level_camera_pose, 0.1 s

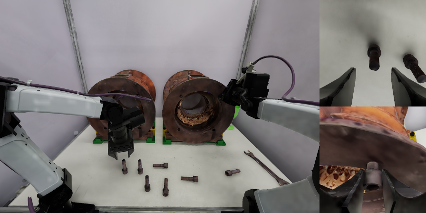R 306 185 601, 2 3 100, 93 36 -3, 22. L -161 399 441, -14 87 47, 96 1 27, 44. Camera 500, 0 37 93, 100 0 0
R576546400502503600593536497022 L460600360486587547596501527044

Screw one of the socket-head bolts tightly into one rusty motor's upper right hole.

R577546400500502600559581499000
